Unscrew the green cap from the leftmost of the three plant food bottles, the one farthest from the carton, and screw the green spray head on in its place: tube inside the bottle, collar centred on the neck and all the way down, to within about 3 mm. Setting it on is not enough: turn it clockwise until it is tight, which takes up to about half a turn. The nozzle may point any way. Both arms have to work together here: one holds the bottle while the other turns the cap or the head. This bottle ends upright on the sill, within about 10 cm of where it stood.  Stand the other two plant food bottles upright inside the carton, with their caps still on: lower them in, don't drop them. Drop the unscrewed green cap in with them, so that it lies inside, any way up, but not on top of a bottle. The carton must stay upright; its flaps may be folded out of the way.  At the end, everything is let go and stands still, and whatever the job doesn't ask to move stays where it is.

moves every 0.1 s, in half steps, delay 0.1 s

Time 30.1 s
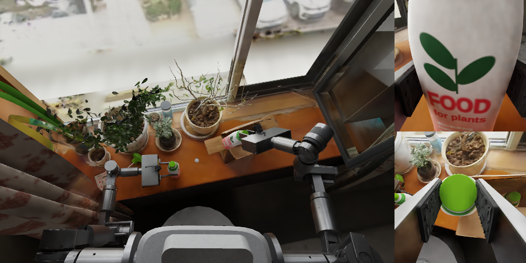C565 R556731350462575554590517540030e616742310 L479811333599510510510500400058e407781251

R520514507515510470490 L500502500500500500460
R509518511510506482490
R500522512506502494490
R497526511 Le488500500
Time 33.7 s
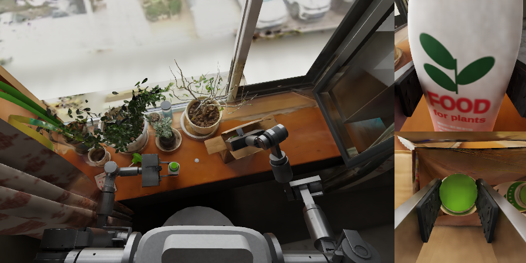C565 R554779364484589543593500536030e610760294 L479808333598519511509510401057e404782247

R500518500497498499490 L504494500502500503490
R500514500 L503496501
R498512501 L502496499
R498512501 L502496499501500502490
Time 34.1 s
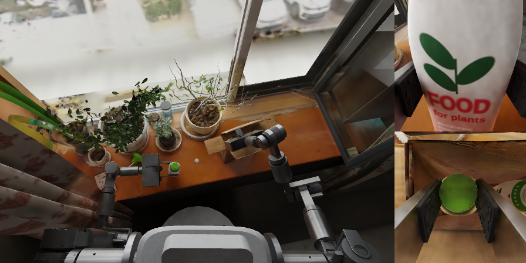C565 R553782365484589542593500536030e610761293 L480808333597521511509512401057e405782246

R500512500 L502496499
R500512500 L502496499501500502490
R500510500497500499490 L502496499
R500510500 L503496501
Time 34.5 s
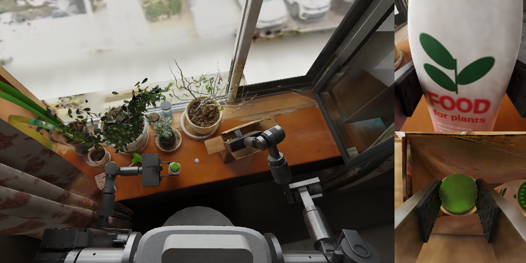C565 R553785365484590541593501536030e610762292 L480808332597523512509513401057e405782246

R500508500 L503496501500500500490
R500508500 L502496499
R500506500 L502496499
R500506500 L502498499501500502490
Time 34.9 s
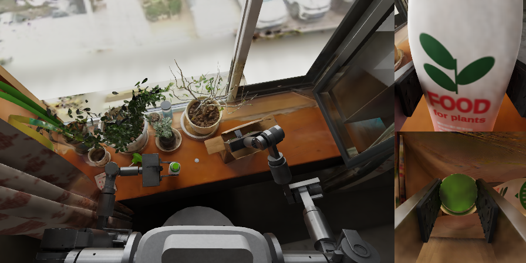C565 R553786365484590541593501536030e610763291 L480807332597523512509513401057e405782246

R500506500
R500506500 L503498501
R500504500
R500506500499500498490 L500498500503500501490e490500499
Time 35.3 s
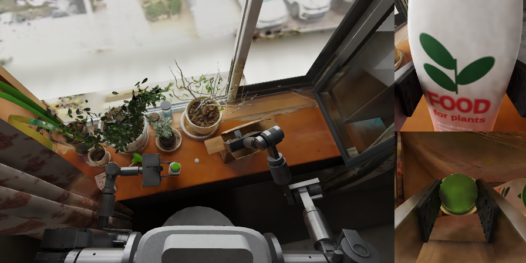C565 R553787365483590541593501536030e610763291 L480807332597523512509514401057e405783246

R500506500 Le489500497
R500504500
R500504500 L502498499
R500506500 L502498499501500502490
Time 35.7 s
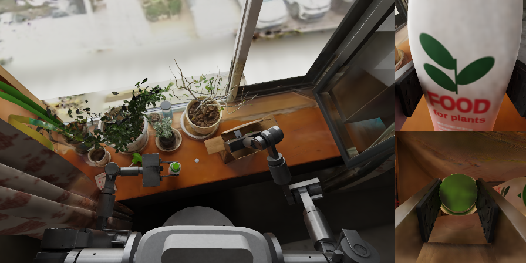C565 R553788365484590540593500536030e611763291 L480807332596523512509515401057e404783245

R500506500
R500504500 L500500500501500502490
hold
hold
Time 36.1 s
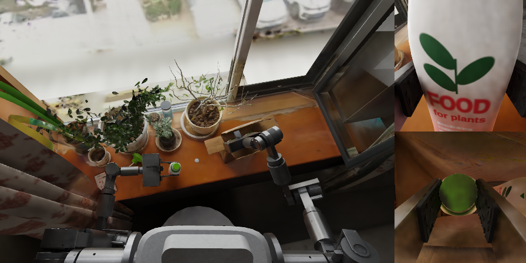C565 R553789365484590540593500536030e611763290 L480806332596524512508515402057e404783245

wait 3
R500504500
R500506500
R500504500
R500504500
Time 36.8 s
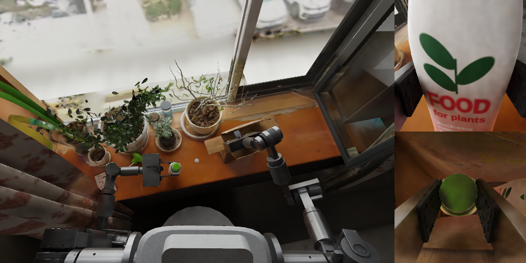C565 R553789365484590541593500536030e611763290 L480807332596525512508515402057e404783245

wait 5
R500500500500500500523
R500500500500500500523
R500500500500500500515
hold
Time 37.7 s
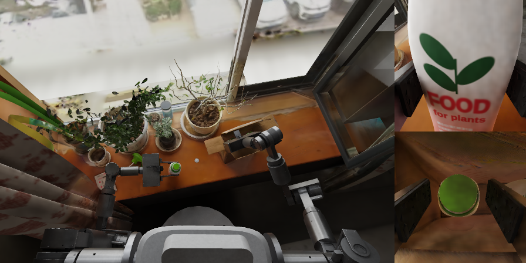C565 R553789366484590541593500536052e611763290 L480806332596525512508515402057e404783245

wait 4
R501478495
R504456491
R505430485503500501500
R504416479
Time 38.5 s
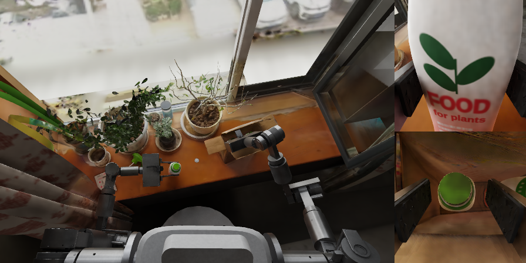C565 R555781363485590541593499536052e610760294 L480806332596525512508515402057e404783245

R500404477
R498400473501502502500
R474414460494514506500
R450426451488524507500
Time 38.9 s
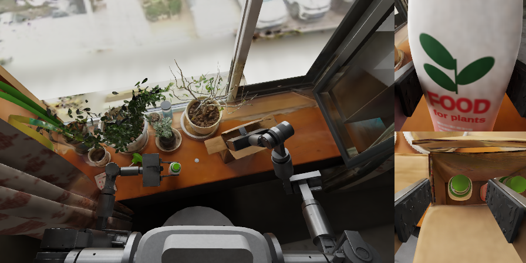C565 R553762357484590540595503531052e604753301 L480806332596525512508515402057e404783245

R463458469493514504500
R487488494
hold
hold
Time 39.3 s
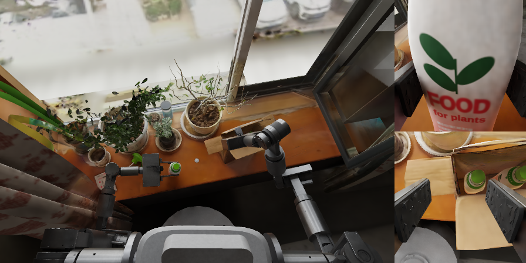C565 R547756353485591539597505526052e595749305 L480806332596525512508515402057e404783245

hold
R496500500498502501500e497500499
R482504497496504505500e488498500
R465508495494508506500e481498500
R445514493491514508500e469494499
R428516489488518512500e460492498
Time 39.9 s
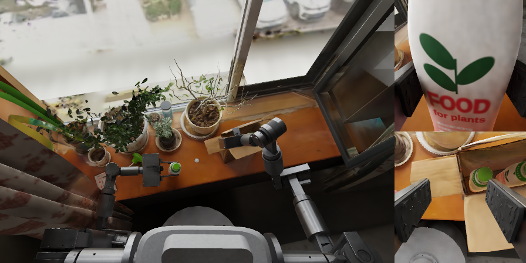C565 R543758352484592536598509519052e593748305 L480806332596525512508515402057e404783245

R415518483487520513500e452492498
R408522478484522512500e449488496
R401524475483524510500e443486494
R397526468483526510500e439486492
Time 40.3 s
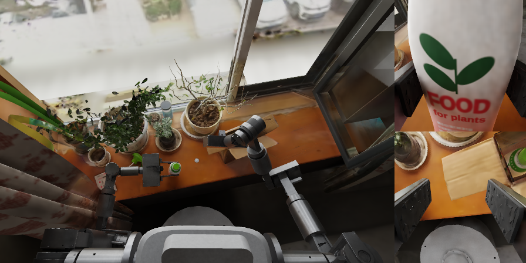C565 R522763348482594528598520497052e581746303 L480806332596525512508515402057e404783245

R397526463482528508500e440486489
R399528460483530507500e439484487
R405528456485530506500e442484485
R414528456484528505500e444484484
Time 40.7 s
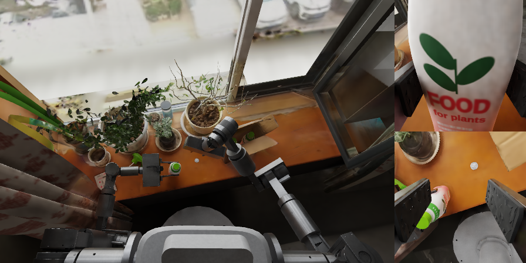C565 R501769340481596520593524471052e569743301 L480806332596525512508515402057e404783245

R422526458485528502500e449484484
R431524462489526502500e454484485
R442520465491522501500e461488486
R454518469493518500500e470490488
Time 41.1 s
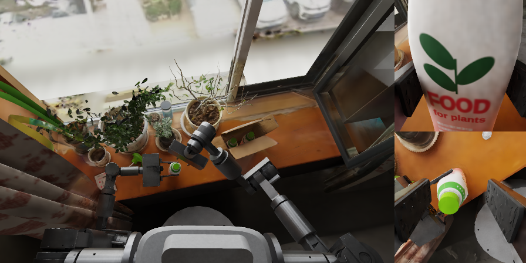C565 R486775332484598514585521451052e560740299 L480806332596525512508515402057e404783245

R468512477496514500500e478494490
R484506489498508501500e484500489
R494502497e484508481
Re482512478
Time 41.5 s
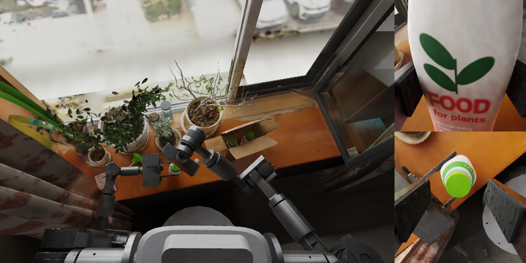C565 R481776328484598513581521445052e558738299 L480806332596525512508515402057e404783245

Re482512478
Re484512477
Re484512477
R497506499
R497512499
R498514501
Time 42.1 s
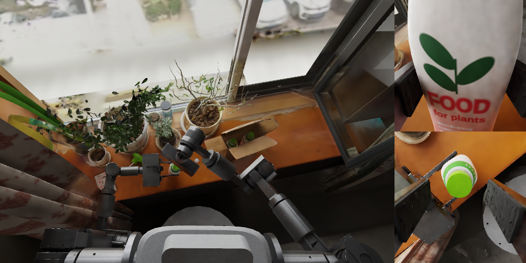C565 R481777329484598514581521445052e558738299 L480807332596525512508515402057e404783245

R498512501
R498512501
R498510501
R498508501
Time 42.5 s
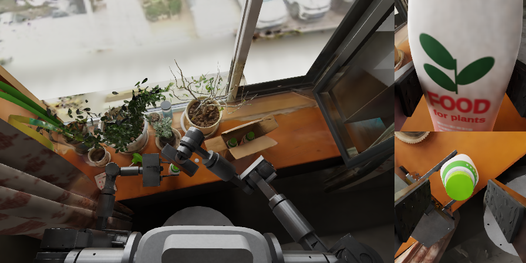C565 R480779329484598514581521445052e558738299 L480807332596525512508515402057e404783245

R498508501
R498508501
R497506499
R498506501
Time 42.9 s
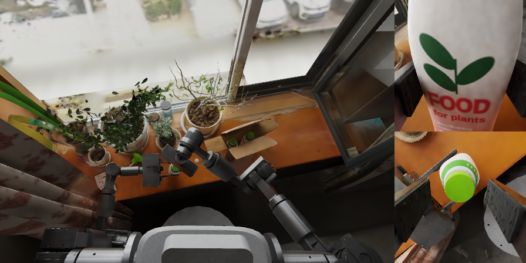C565 R480781329484598513581521445052e558739298 L480807332596525512508515402057e404783245

R500506500
R500506500
R498506501
R498504501
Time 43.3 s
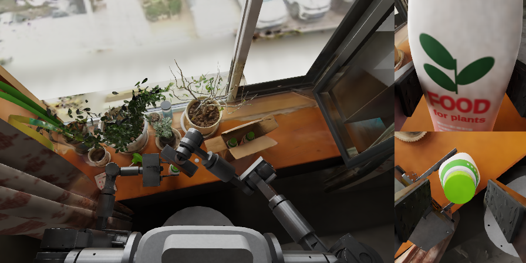C565 R480782329484598513581521445052e558740298 L480807332596525512508515402057e404783245

R499504498
R500506500
R500506500
R498504501
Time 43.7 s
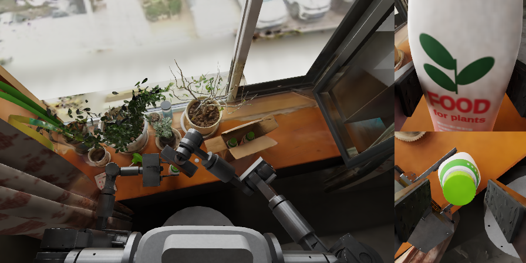C565 R480783329484598513581521445052e558740298 L480807332596525512508515402057e404783245

R498504501
R500504500
R500504500
R498504501
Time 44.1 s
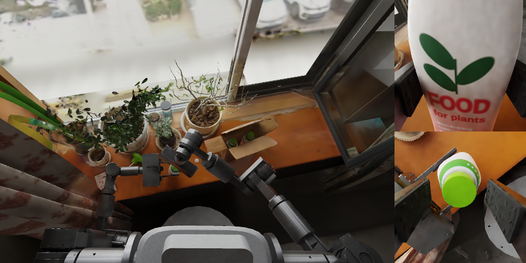C565 R479784329484598513581521445052e558740298 L480807332596525512508515402057e404783245

hold
hold
hold
hold
R500500500500500500460
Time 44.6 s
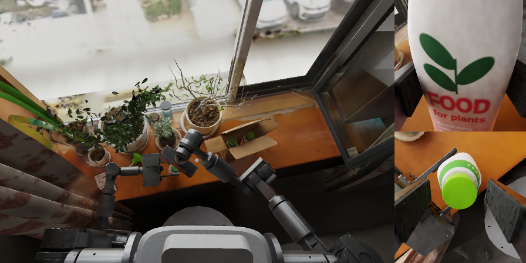C565 R479784329484598513581521445052e558740298 L480807332596525512508515402057e404783245

R500500500500500500460
R500500500500500500467
R500500500500500500471
R500500500500500500471
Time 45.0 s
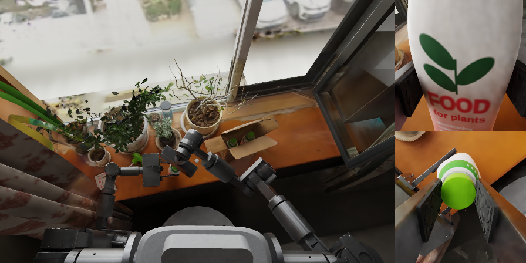C565 R479784329484598513581521445030e559740298 L480807332596525512508515401057e404783245

R500500500500500500471
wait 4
R500500500504472495490
R500498500509444492490
R501498502512420488490
R501498502515404486490
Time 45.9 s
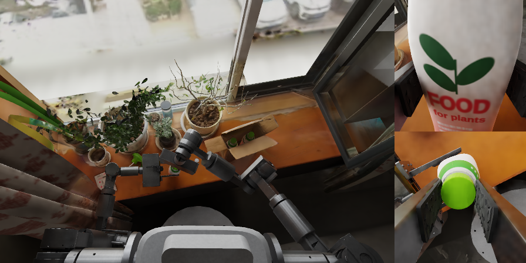C565 R479785329484598513597518482030e560738300 L480807332596525512508515402057e404783245

R501496502518402487490e510488517
R501496502517402485490e505492509
R502498499517400485490
R500498500517400485490
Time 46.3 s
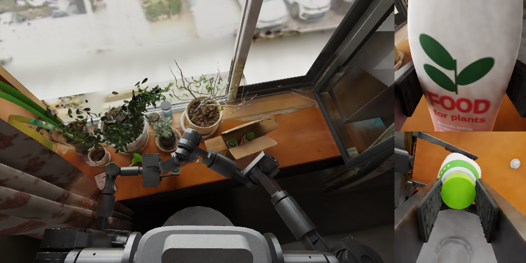C565 R480784329485598513582505557030e562735305 L480807332596525512508516402057e404783245

R501496502515400486490
R501496502515400486490e503496505
R501498502517400485490e499502498
R500500500517402485490
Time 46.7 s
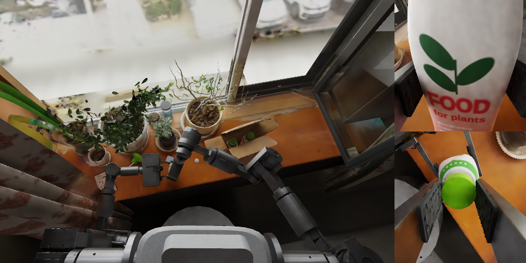C565 R480783329484598513526491596030e564731308 L480807332596525512509514401057e404783245

R502488499509446492490
R503480498502490499490
R502486496e492514486
R502496499e492514486
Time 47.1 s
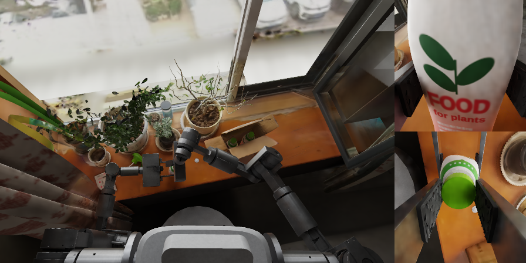C565 R480781329484598514493485599030e564731308 L480806332596524512509514401057e404783245

hold
hold
hold
R502494499
R502486499
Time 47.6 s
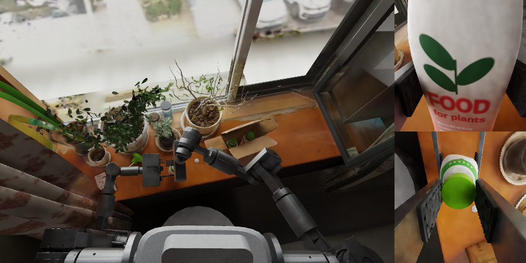C565 R481781329485598513493485599030e563732306 L480807332596525512509515401057e404783245

R502484499e489510486
R502486499e486516480
R500490496 L498502501498502497490
R502492496 L497506502493502492490
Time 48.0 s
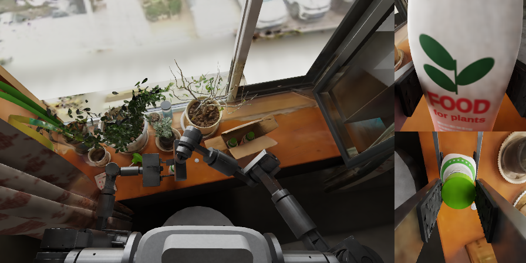C565 R481778329485598514493485599030e562733305 L481807332596524511508514401057e404783245

R502490499 L497506502492502491490
R502490499e489510486 L496506500493502492490
R502490499e487514482 L496506500493500492490
R500492496 L497506502493500492490
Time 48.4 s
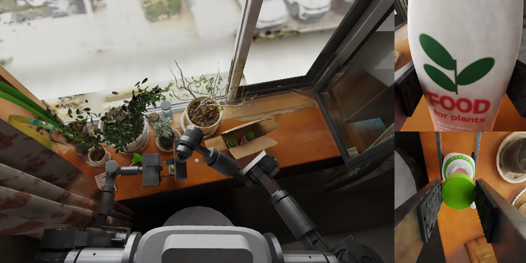C565 R482776328485598514493485599030e560734304 L480808332598519509508508401057e403782248

R501496497 L498502501495502496490
L498502501
L497504502498500497490
Re491512485 L498506501497500495490
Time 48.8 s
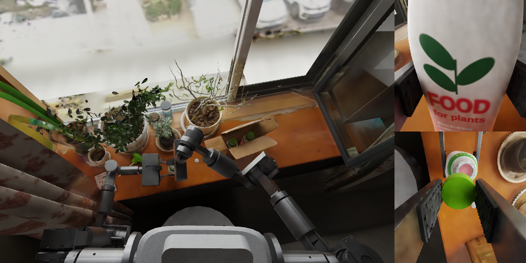C565 R482775328485598513493485599030e559735302 L479809333598517508508505400057e402782250

Re488512484 L498504501
L498504501498502497490
L497504499
L498504501496500498490
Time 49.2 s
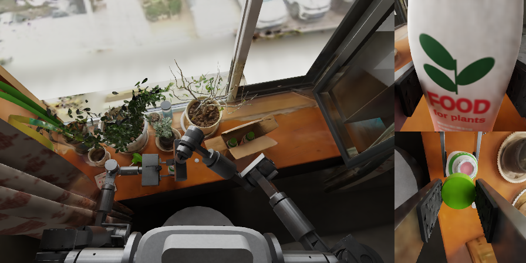C565 R481775328484598513493485599030e559736301 L479810333599515507507504400057e402781251

L498504501495500496490
L498504501
L498502501498502497490
L497504499
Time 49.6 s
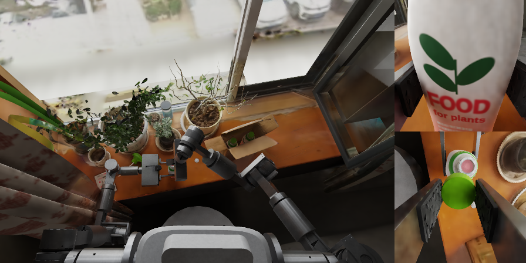C565 R482775328485598514493485599030e558736301 L479811333599513507507501400057e402781252

L498506501498500497490
L498504501
hold
hold
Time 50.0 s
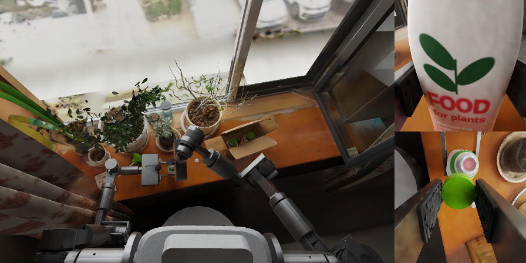C565 R482775328485598514493485599030e558736301 L479811333599511507507500400057e402781253

hold
hold
hold
R512500509499506503490e512504505
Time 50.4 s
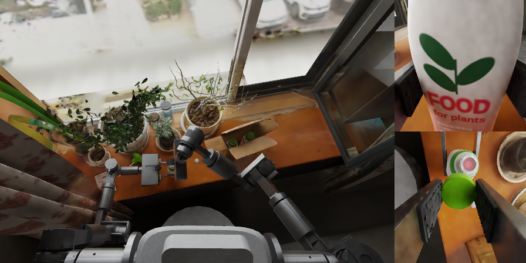C565 R482775328485598514493485599030e559736301 L479811333599511507507500400057e402781253

R548498534499524505490e540516513
R597494566498544508490e577526524
R647492587498562513490e612536529
R682492592497574515490e637542524
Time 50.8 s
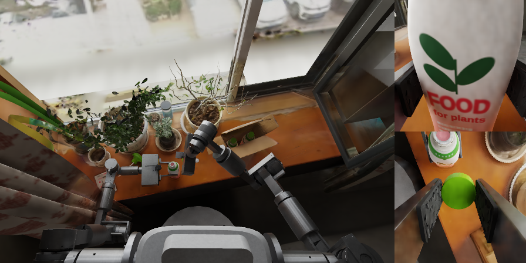C565 R500773339482597518524487596030e574741304 L479811333599511507507500400057e402781253

R704494586501578513490e648542515
R708492570504576511490e647536501
R691492548506566510490e630528493
R657492530506554506490e607520488
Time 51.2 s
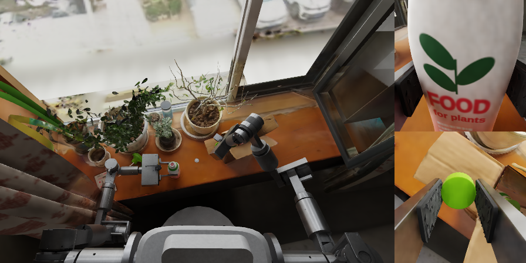C565 R542771354486595529572490568030e600748306 L479811333599511507507500400057e402781253

R597496515502532503490e564510490
R538498505501510502490e525504495
R509500499
R500500500
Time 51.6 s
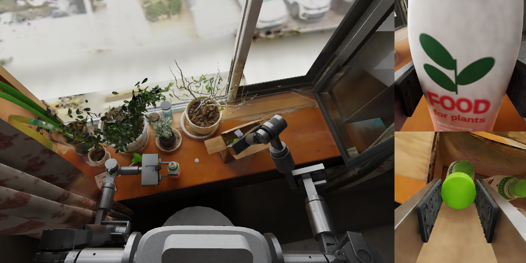C565 R555771356489594532581490557030e611750305 L479811333599511507507500400057e402781253

hold
hold
R522512529500516507490e518506494
R567536581498542520490e553514483
R582542588498546520490e559514479
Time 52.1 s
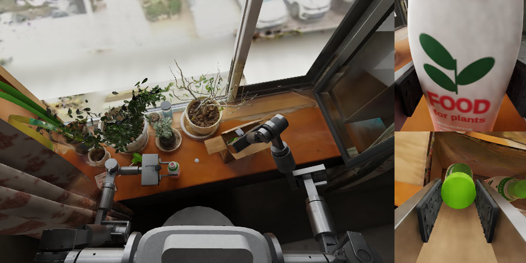C565 R560774364486593533589497545030e614751304 L479811333599511507507500400057e402781253

R547522544501522509490e531508489
R511506510
hold
hold
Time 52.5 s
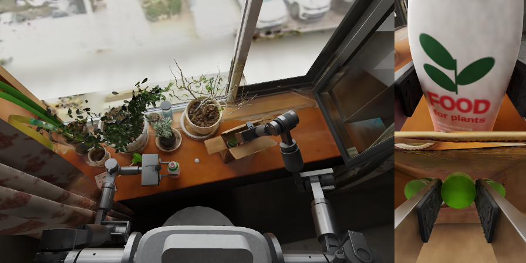C565 R566777370487593535594500535030e620752302 L479811333599511507507500400057e402781253

hold
R500500500500500500523 L500500500500500500523
R500500500500500500523 L500500500500500500523
R500500500500500500515 L500500500499500498516
hold
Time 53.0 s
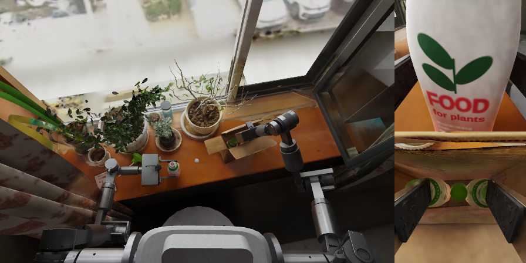C565 R566777370487593535594500535052e620752302 L479811333599511506506501400080e402781253

hold
hold
hold
hold
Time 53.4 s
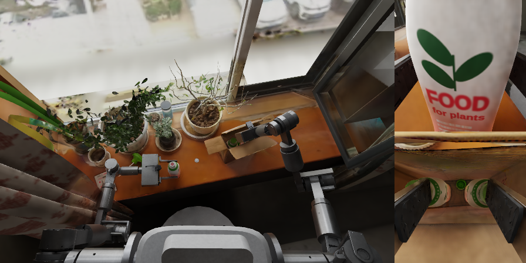C565 R566777370487593535594500535052e620752302 L479811333599510506506501400080e402781253

R505470488 L466472497
R509440476 L432444496
R511426475 L418438495
R511430475 L421440493
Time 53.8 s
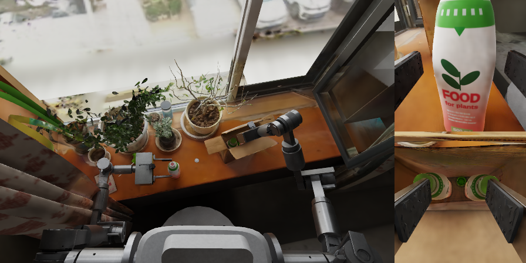C565 R568767365487593534593500536052e619749304 L468801333599510506506501400080e396780252

R506460487e482488513 L456466496
R501488497e484500500 L488492500
hold
hold
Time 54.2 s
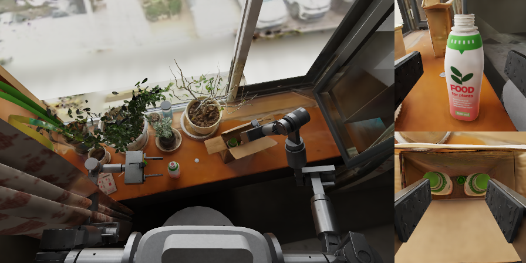C565 R568761364486593535593500536052e618747306 L461797332599510507507502400080e391780251

hold
L502502499499500503500e500500500
L504506495496502505500e507500500
L508512493492504510500e516502504
L512522493488504514500e524502505
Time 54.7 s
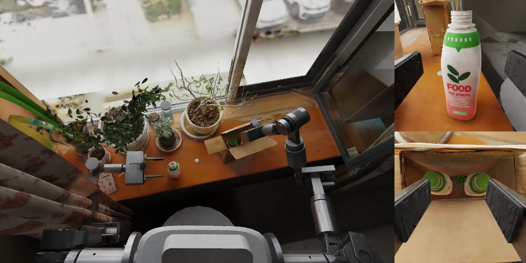C565 R568761364486593535593500536052e618747306 L462798331599513505505499400080e393780251

L512526493485502518500e531504505
L510532494481500523500e538504505
L507536496477498528500e544502507
L502536499476494530500e547502509
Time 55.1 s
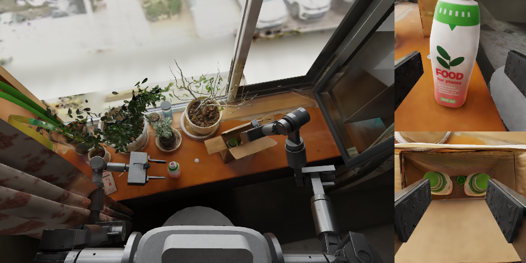C565 R568761364486593535593500536052e618747306 L464805329595531501506484402080e401781253

L497536502473490532500e552500509
L488538507469484534500e555498511
L479532512470478536500e558496512
L470526513468472535500e560494511
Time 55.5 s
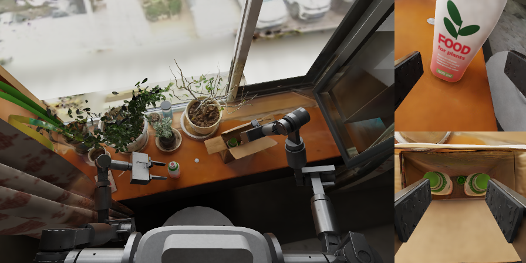C565 R568761364486593535593500536052e618747306 L462813330584554502524465409080e412780255

L462522511465464535500e560492511
L457516509467460534500e561490508
L451508508468456533500e560488511
L449502504469452530500e557486510
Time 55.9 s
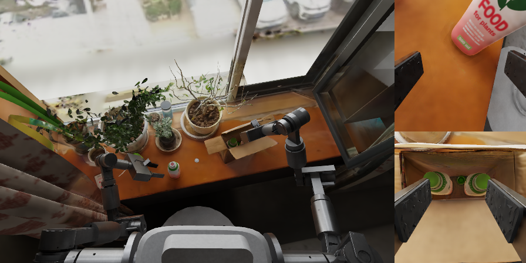C565 R568761364486593535593500536052e618747306 L452817332566575507558455433080e424778257

L447496497469450526500e557486510
L448492491469448523500e553484511
L452488486473448521500e548484506
L459488482475452517500e542486505
